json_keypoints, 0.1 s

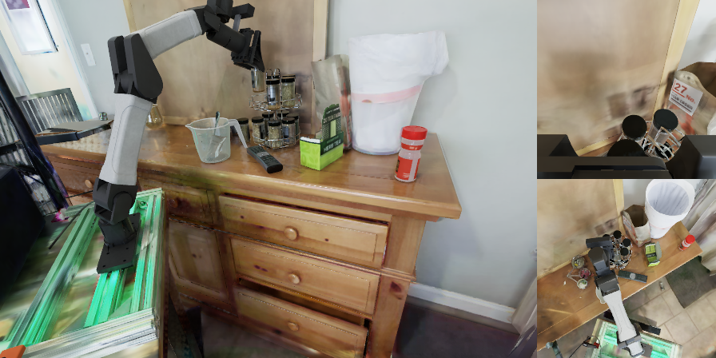R 470 328 259, 82 37 -43, 42 -91 1, 41. Camera 207 -587 340, 25 85 -47, 95 -32 -7
{"arm": {"points": [371.1, 282.8, 310.4, 457.1, 355.6, 259.0, 482.7, 300.0, 259.4]}}

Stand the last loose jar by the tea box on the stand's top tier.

{"arm": {"points": [372.5, 283.4, 306.5, 467.2, 337.8, 256.0, 475.6, 319.7, 256.1]}}
